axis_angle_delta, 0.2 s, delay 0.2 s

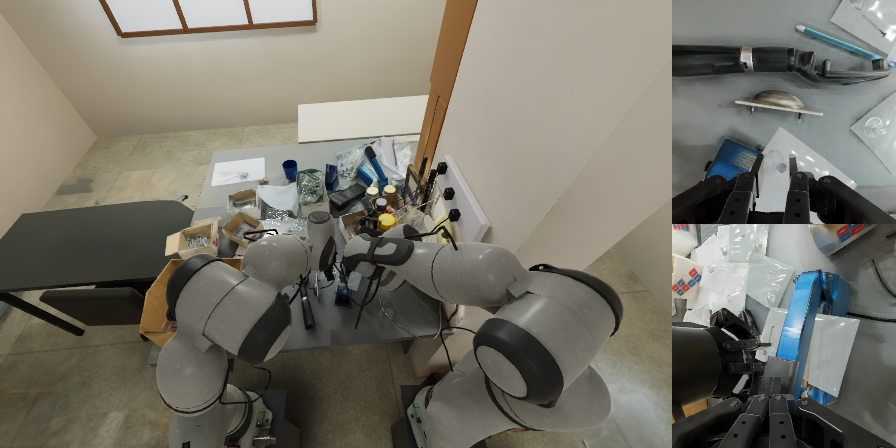R 417 -48 188, 23 46 -85, -7 -87 -49, 0. L 448 30 96, 0 -1 -100, 98 22 0, 26. Camera -114 -21 1082, 64 1 -77, -2 -100 -3

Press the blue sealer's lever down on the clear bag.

right position: -0.9 0.2 -2.9; rotation: -0.08 -0.99 -0.12 0.2; gripper: 0.0
left position: 0.0 0.0 0.0; rotation: -0.37 -0.41 -0.83 0.1; gripper: 0.0
